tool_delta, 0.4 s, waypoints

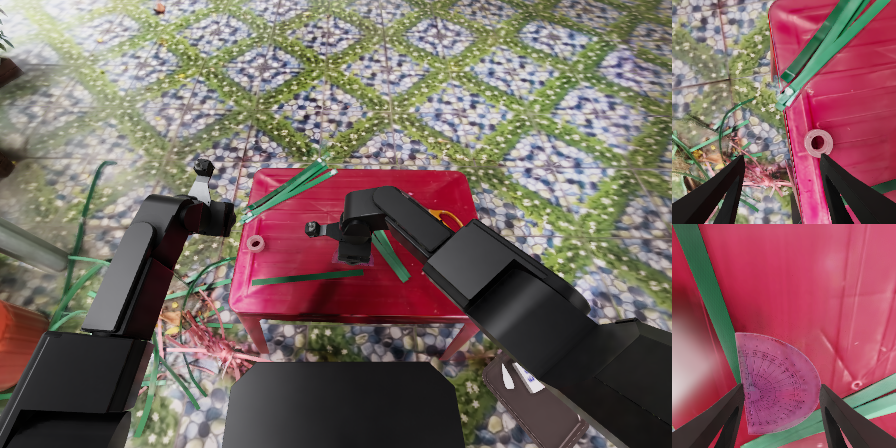R 43 639 296, -2 100 0, 8 1 100, 57. L -250 554 337, 8 87 49, 99 0 -17, 59. Base. Camera 680, 0 87 50, 100 0 0

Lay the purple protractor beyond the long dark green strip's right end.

R521502503500500480495 L500500500500500500501 B500500500
